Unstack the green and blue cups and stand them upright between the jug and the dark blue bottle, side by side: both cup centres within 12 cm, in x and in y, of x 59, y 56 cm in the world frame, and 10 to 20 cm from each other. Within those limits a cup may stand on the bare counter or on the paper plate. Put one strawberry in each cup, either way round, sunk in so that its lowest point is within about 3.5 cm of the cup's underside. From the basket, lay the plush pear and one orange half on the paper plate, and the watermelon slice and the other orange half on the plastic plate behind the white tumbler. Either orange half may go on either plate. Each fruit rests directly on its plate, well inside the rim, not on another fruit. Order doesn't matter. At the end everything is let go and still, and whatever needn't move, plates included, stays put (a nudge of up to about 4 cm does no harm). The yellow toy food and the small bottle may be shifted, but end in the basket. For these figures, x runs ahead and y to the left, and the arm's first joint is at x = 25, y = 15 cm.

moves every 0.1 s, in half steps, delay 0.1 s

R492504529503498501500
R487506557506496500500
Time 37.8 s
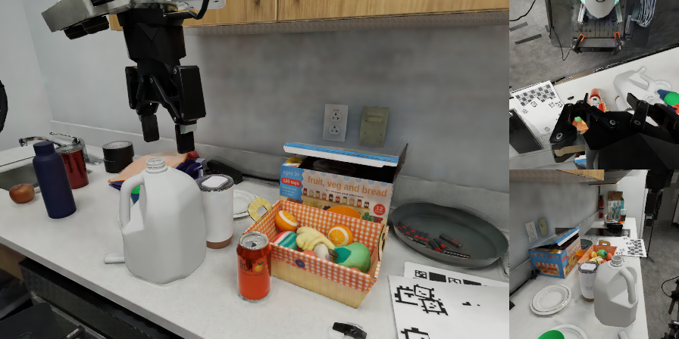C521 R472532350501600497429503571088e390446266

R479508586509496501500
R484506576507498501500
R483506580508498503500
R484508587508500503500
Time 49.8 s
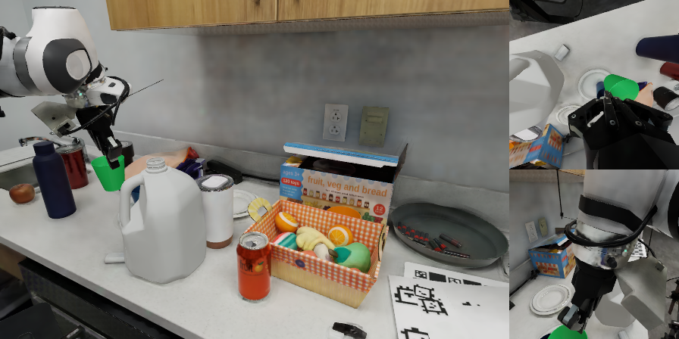C521 R413566424501596528428482567003e411445307

R447552470503504501497
R460570493499504503497
R474564511
R478572524499504503497
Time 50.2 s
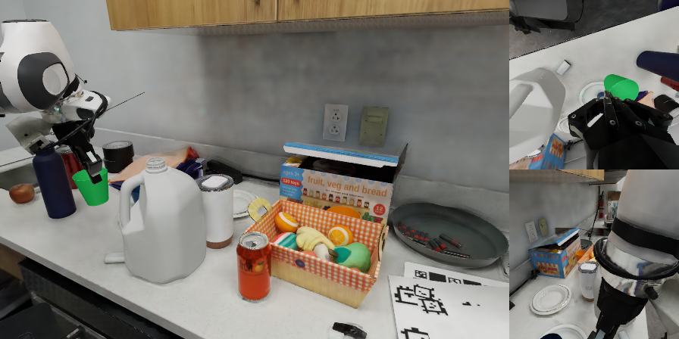C521 R406573417501596527428482567003e409445305

R479572528499502503497
R481568532499502503497
R482554535
R484544539
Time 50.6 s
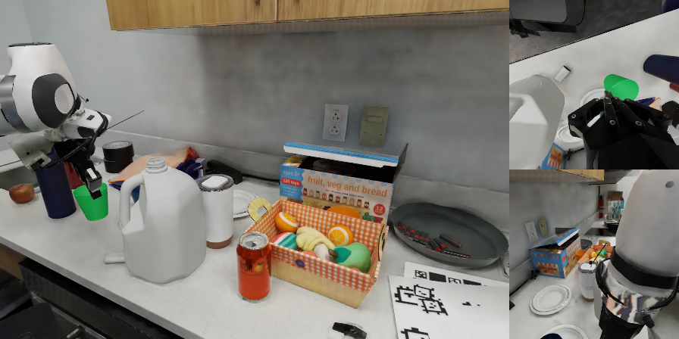C521 R404583416501597524429484568003e412447312

R485536537
R487532536
R487524531
R489522531
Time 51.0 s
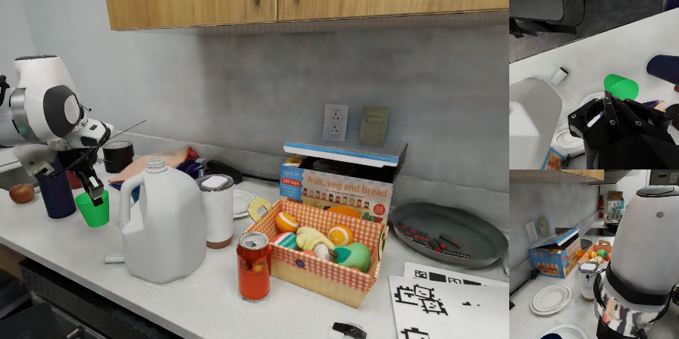C521 R404588417501597523429484569003e413449317

R489522531
R491522530
R490526528
R490524528
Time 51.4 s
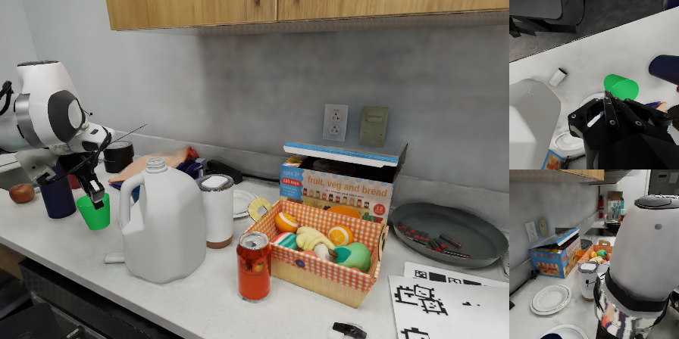C521 R404590417501597523429484569003e414450319

R488518529
R488512529
R488508529
R490506528
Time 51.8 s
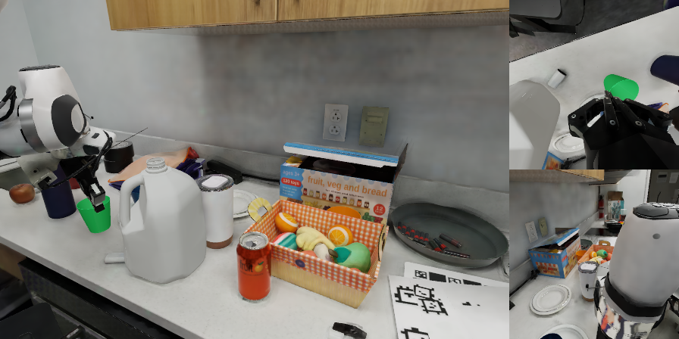C521 R403592417501597523429484569003e414451321

R490506528
R492508523
R493508516
R497506508
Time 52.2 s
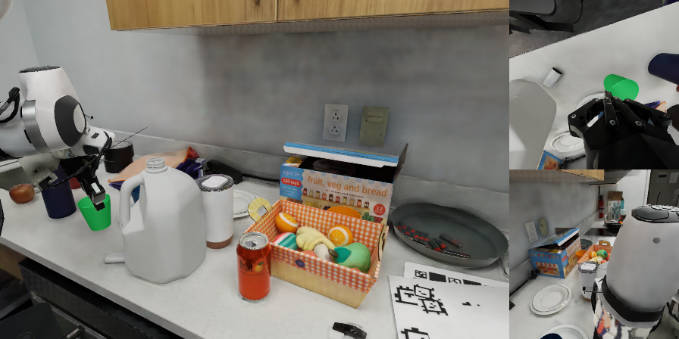C521 R402592421501597525429483569003e415452322

hold
hold
R500500496
R500500496
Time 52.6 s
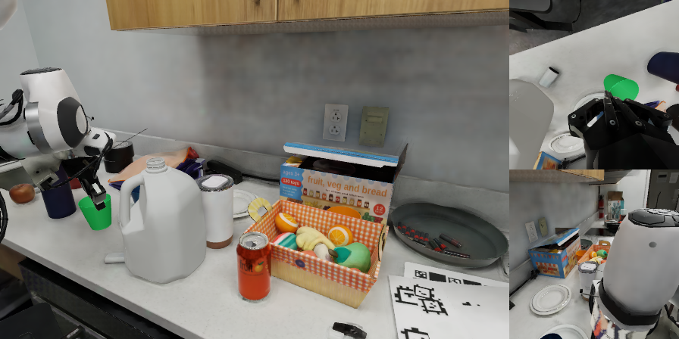C521 R402593421500597525429482569003e415452323

R500500496
R500500496
R500500496
R500500496
R500500496
R500500496
R500500496498500501525
R500500496498500501525
R500500496498500501523
R501498497498500501514
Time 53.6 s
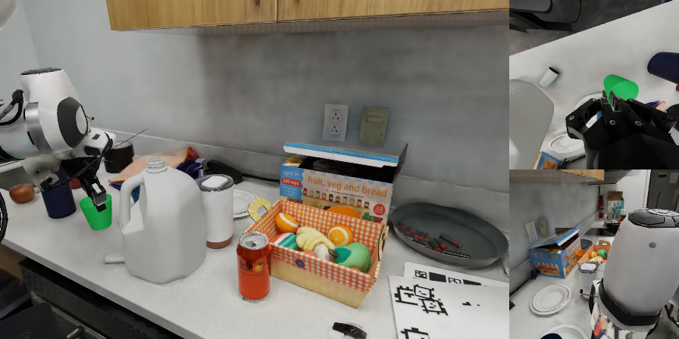C521 R402593421500597525429482569018e415452323

R501498497498500501505
hold
hold
hold
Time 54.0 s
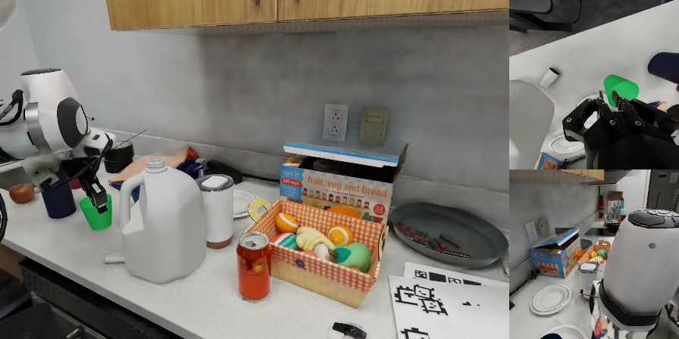C521 R402593421500597525430483569028e415452323

hold
hold
hold
hold
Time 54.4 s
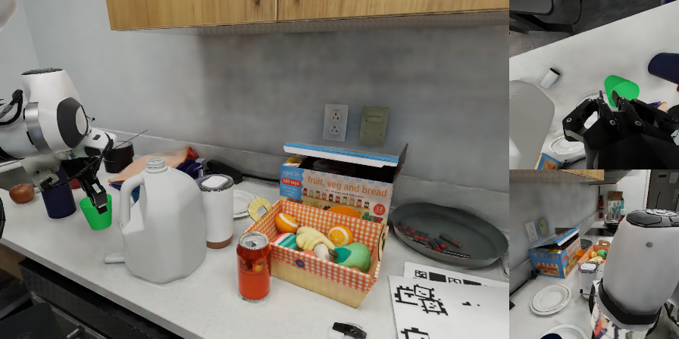C521 R402593421500597524430483569028e415452323

R501482497
R501468493
R502444488499512503500
R503426481498524505500
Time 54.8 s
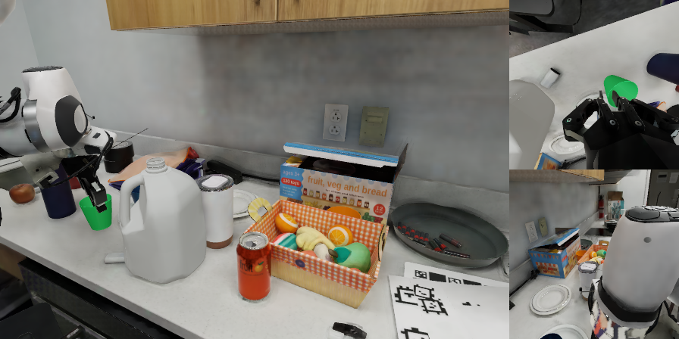C521 R402591421499597524430482569028e415452322

R519428488497536510504
R533438495496542510500
R555462514494546511500
R569484532495550513500
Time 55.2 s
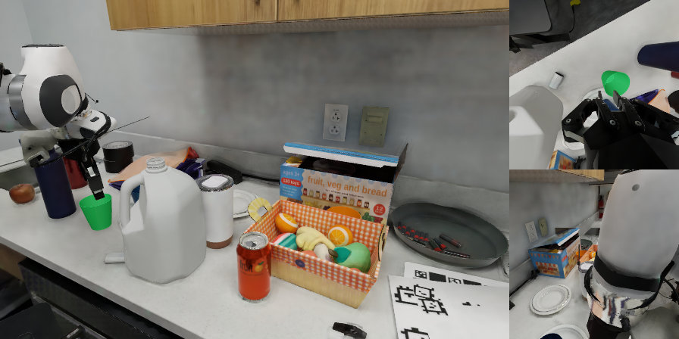C521 R404582420498598522443481580032e413448315

R573500550494544511500
R567508559494536511500
R556516561495528509500
R537518554497520508500
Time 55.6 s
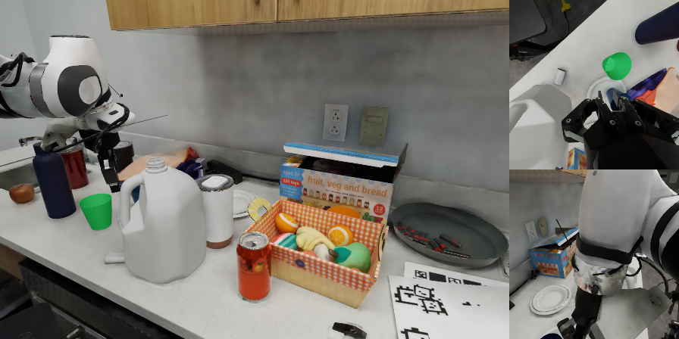C521 R415579424498598520460481590032e415449316

R529518549496516506500
R524516542495514504500
R524514538497514503500
R523512536497512503500
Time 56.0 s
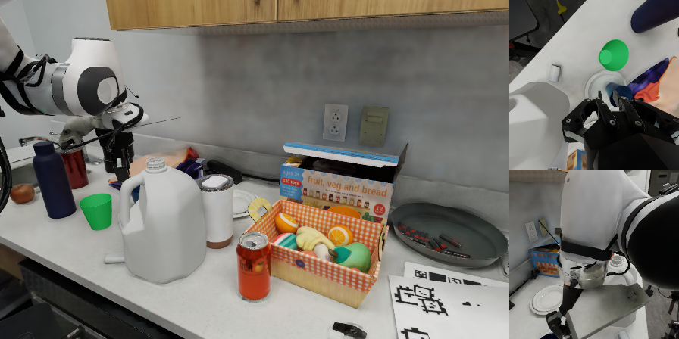C521 R419580429496598518466482592032e418451320

R524512531497512503500
R521512530497510503500
R520512528498510501500
R520512528498510501500
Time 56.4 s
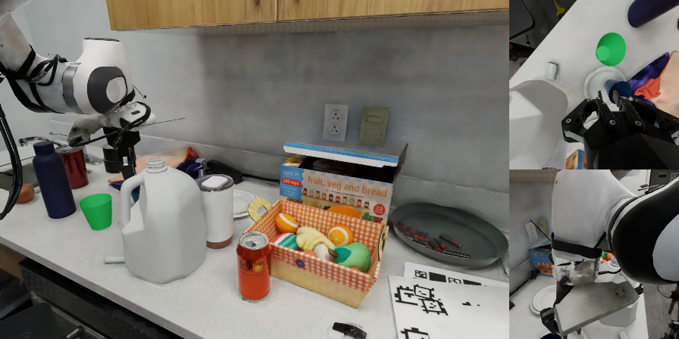C521 R422580431495598517469482593032e420452322

R517514525498510501500
R513512521498508501500
R511512517498508501500
R508512514498506501500
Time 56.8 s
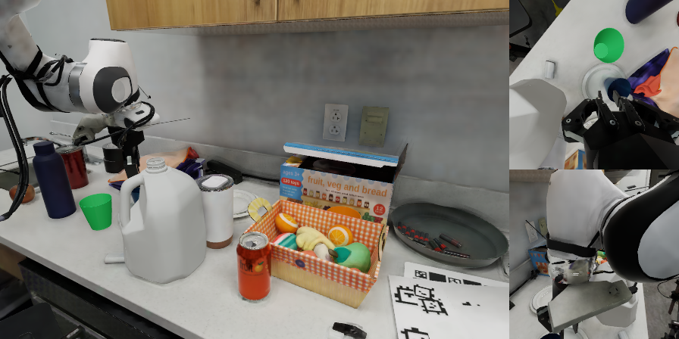C521 R423581433495598517471482594032e421453324

R508510514500506500500
R507510512500506500500
R506508510
R504508509
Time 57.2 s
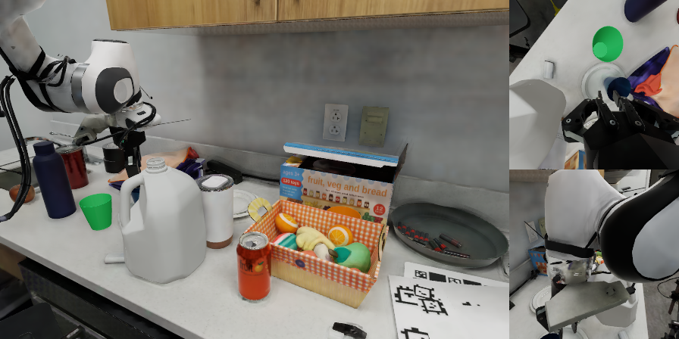C521 R424581434495598517472482594032e421454325

R502504506
hold
hold
hold
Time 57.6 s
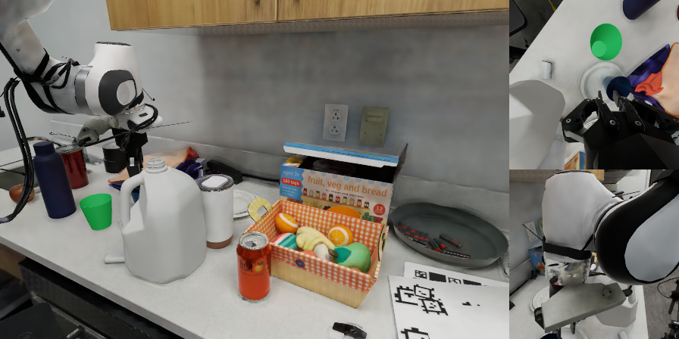C521 R424582435495598517474482595032e421455326

hold
hold
hold
hold
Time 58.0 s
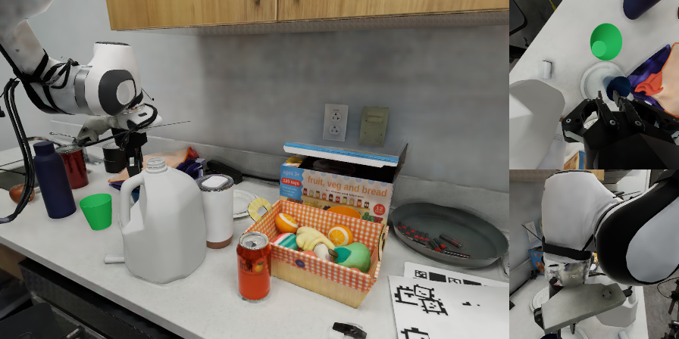C521 R424582435495598517473483595032e421455326

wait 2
R500512504
R499524509
R498538512
R498548516
R498552516
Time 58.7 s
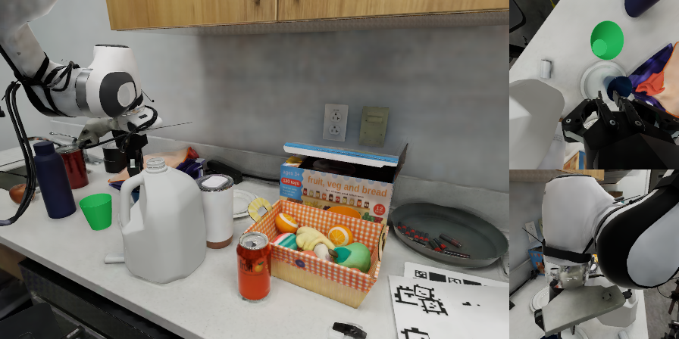C521 R424584435496599517473483595032e422455327

R497552519
R498550520
R498548520
R497534519
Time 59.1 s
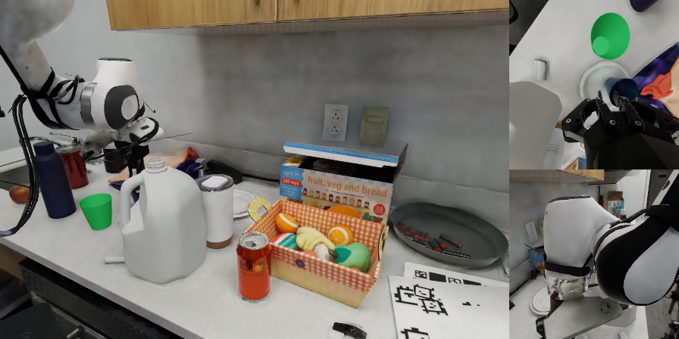C521 R424591436496599516473483595032e423458331

R497522514
R498512512
R500506511
R499506509
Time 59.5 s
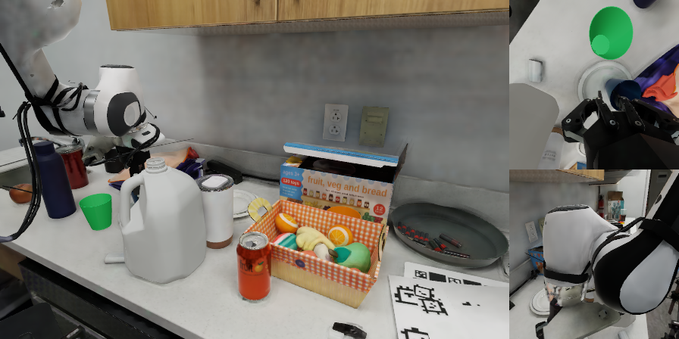C521 R424594437496599516473483595032e423460333

R499506509
R499506507
R500502504
R501500502500500500468
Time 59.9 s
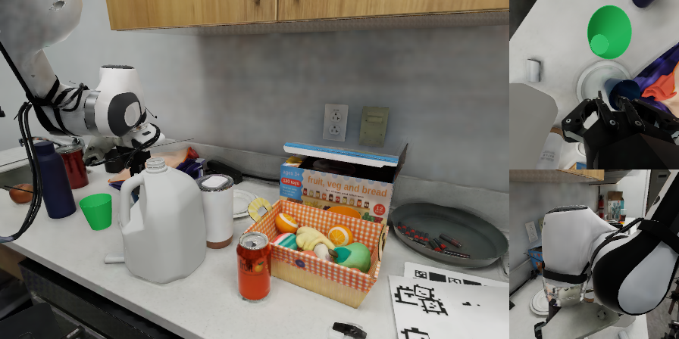C521 R424594438495598517473483595032e423460334

R500498500500500500468
R500498500500500500471
R500498500500500500481
R499498498500500500490
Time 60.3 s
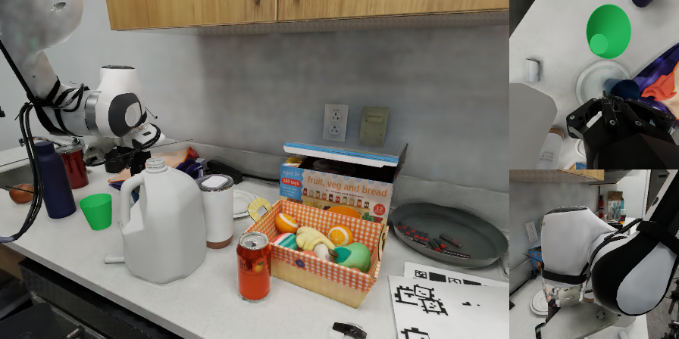C521 R424594438495598517473482595003e423460334

R499500498
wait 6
R499486498
R500470500
R500444500
R499418498
R498426494
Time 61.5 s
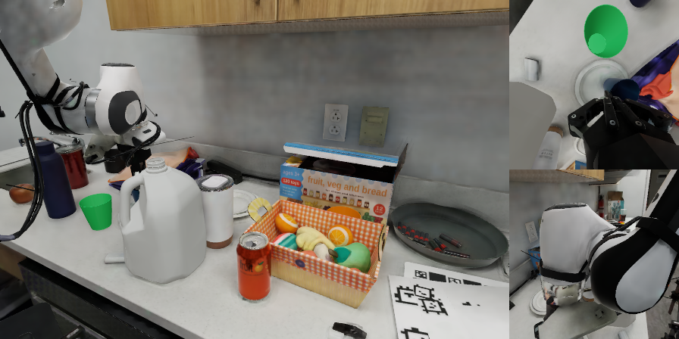C521 R424592439496598518473482595003e423460333

R496444491
R495466487
R495484487
R495492489
